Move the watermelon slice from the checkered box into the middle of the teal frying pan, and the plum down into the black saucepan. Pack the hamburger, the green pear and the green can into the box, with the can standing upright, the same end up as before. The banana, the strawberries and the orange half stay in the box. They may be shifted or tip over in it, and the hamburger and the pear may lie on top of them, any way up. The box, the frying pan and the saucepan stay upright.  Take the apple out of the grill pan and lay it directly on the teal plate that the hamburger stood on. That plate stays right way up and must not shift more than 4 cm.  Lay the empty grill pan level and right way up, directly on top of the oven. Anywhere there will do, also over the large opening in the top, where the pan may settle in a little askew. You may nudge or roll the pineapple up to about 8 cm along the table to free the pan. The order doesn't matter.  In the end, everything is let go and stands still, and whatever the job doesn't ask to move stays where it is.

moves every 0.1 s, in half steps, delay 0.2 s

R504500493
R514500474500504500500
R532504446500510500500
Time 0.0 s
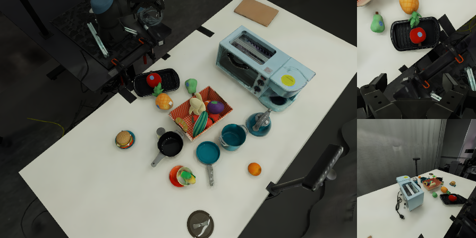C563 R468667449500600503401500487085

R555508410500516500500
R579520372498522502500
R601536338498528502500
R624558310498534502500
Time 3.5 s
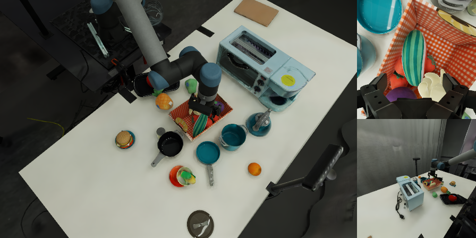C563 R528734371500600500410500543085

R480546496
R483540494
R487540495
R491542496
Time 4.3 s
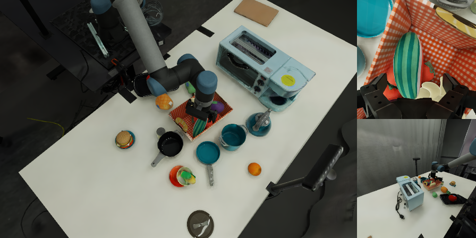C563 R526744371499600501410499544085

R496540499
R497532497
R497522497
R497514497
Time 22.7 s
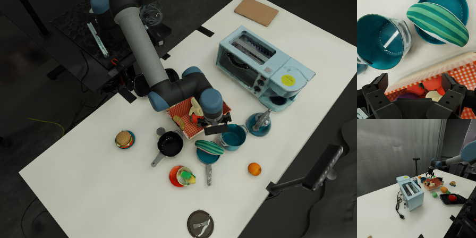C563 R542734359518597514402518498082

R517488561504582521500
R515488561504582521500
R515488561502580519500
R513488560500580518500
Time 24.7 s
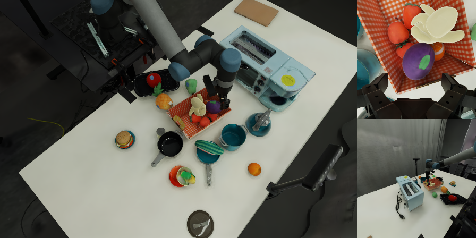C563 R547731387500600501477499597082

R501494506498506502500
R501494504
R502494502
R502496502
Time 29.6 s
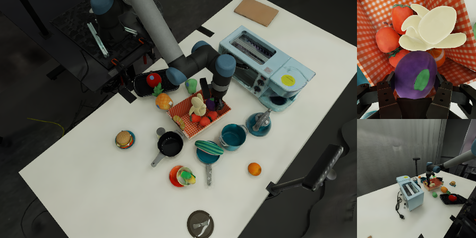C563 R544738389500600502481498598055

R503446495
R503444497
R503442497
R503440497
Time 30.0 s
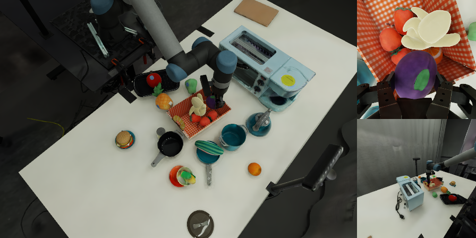C563 R544734389500600502481498598055

R503438495
R503438495
R503438495
R503448497
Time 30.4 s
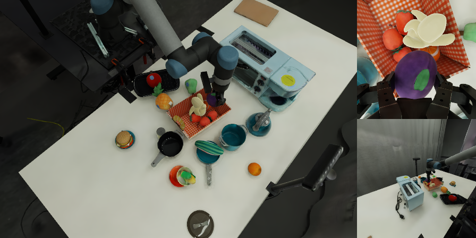C563 R544728389500600502481498598055

R503460497
R503470497
R503478497
R503484497
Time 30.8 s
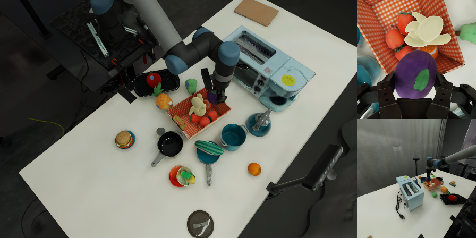C563 R544723389500600502481498598055

R503486497
R503488497
R503488497
R503492497
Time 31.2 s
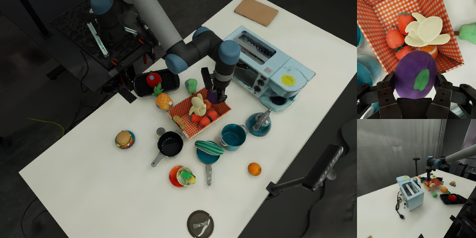C563 R544722389500600501481499598055

R502494498
hold
hold
hold
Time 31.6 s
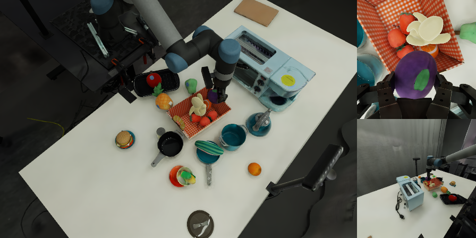C563 R545721388500600501481500598055

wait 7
R481504475
R428504408
R352504326
R362504336
R295506285
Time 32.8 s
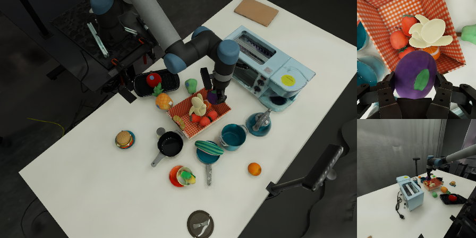C563 R540721383501600500481500598055

R337506337
R284508309
R331508358
R304508350
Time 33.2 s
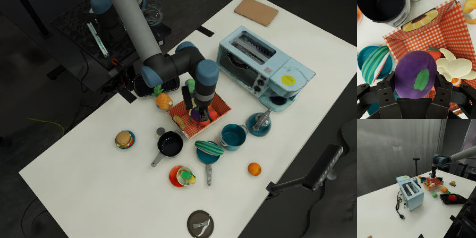C563 R519721360501600500481500598055

R323508375
R365506407
R409506439
R448506466
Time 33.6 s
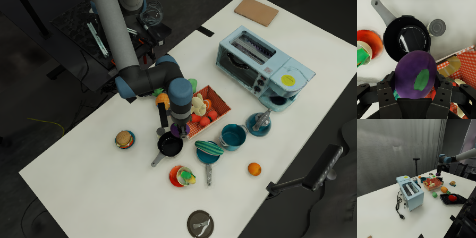C563 R498721343501600500481500598055

R473506484
R486506491
R493506496
R498504500
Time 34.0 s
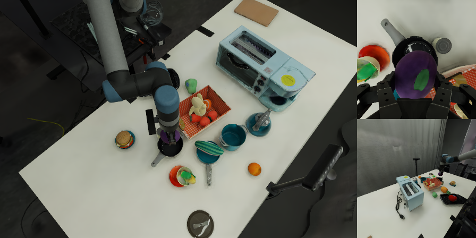C563 R491721339501600500481500598055

hold
R503500503
R505500503
R503500503
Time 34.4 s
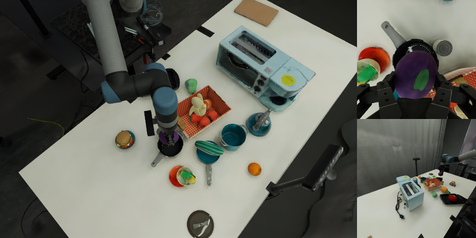C563 R491722339500600501481499598055

R503500503
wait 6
R500510500498500502490
R500522500
R498532500
R498542502
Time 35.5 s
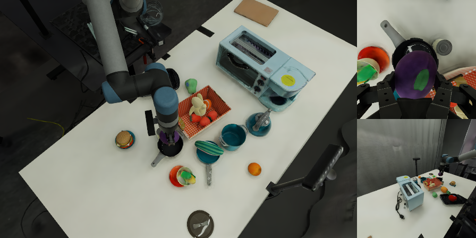C563 R491722339500600500481500598055

R498548502
R497552503
R497554503
R497554503
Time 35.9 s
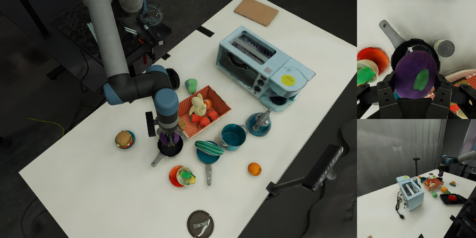C563 R491728339500600499481501598054

R497544503
R498544502
R498544502
R498548500
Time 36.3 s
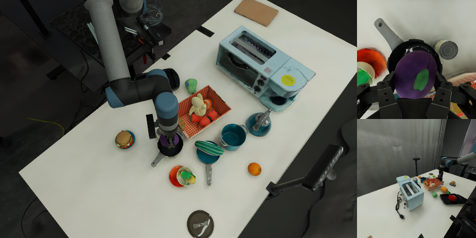C563 R491733339500600499481501598054

R498550500
R498542500
R498544500
R498544500
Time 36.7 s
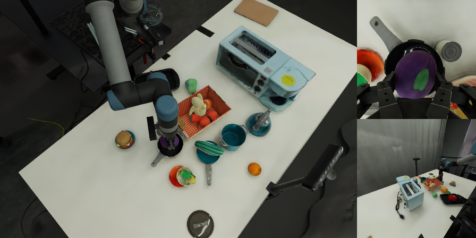C563 R491738339500600499481501598054

R498548500
R498552500
R498544500
R498536500
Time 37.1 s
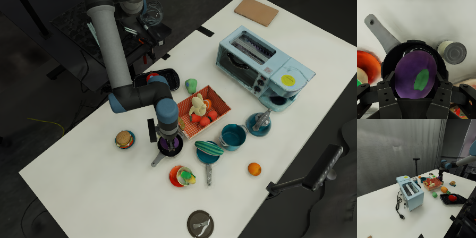C563 R491742339500600499481501598054

R498528500
R498520500
R498514500
R498510500500500500514
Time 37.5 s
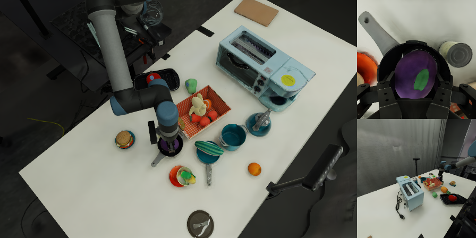C563 R491746339500600499481501598054

R498508502500500500514
R498506502500500500514
R498504502500500500514
R498502500500500500514
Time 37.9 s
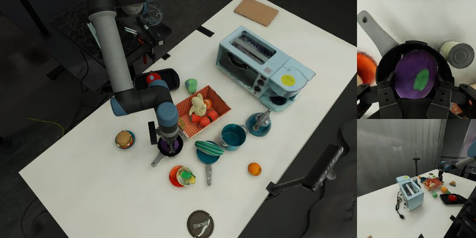C563 R491747339500600499481501598061

hold
hold
hold
hold
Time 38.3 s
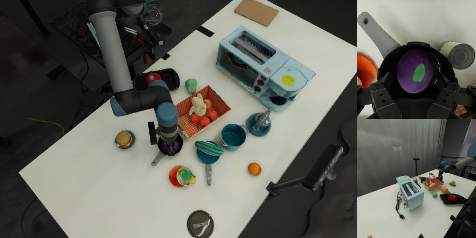C563 R490748340500600499481500598069

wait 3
R500486500
R502474500
R502462500
R502450498
R503444497
R503440497
R503440497
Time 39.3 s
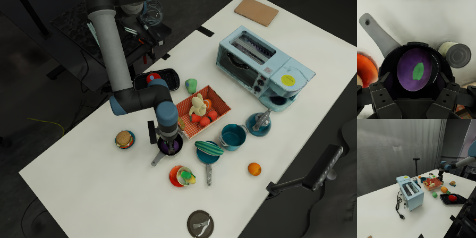C563 R490745340500600500481500598069

R503438497
R503448497
R503460497
R503472497
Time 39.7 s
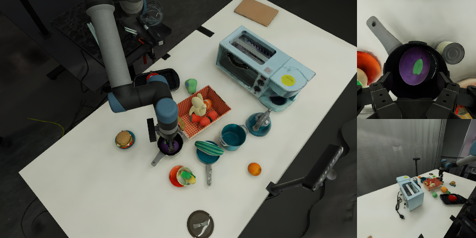C563 R490739340500600500481500598069

R502480498
R502484498
R502486498
R502490498
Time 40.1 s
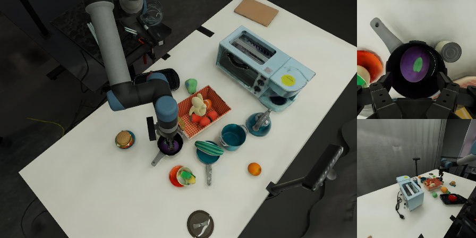C563 R490736340500600500481500598069

R502496498
R500500500
hold
hold
